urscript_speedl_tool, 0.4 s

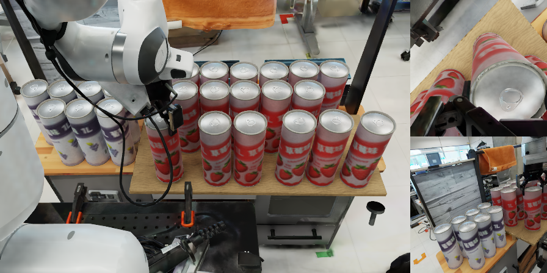R -131 652 622, -1 100 0, -69 -1 72, 79. Camera 908, -3 75 67, 100 4 0

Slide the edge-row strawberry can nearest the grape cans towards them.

speedl(in_tool([0.010, 0.041, -0.002, 0.00, 0.00, 0.00]), a=5)
rq_move(50)
